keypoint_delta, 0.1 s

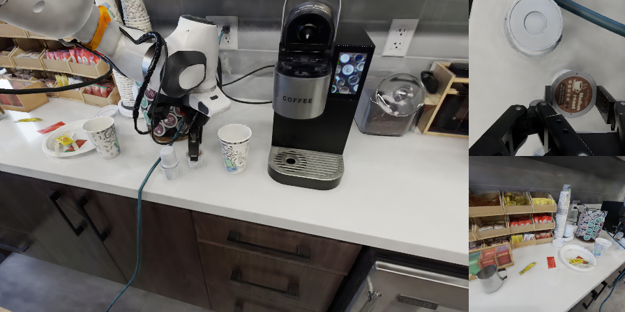R -125 424 565, -16 99 6, -3 -7 100, 49. Camera 473, -2 62 79, 100 3 0

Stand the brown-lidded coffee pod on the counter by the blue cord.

R500498499498497538500503458
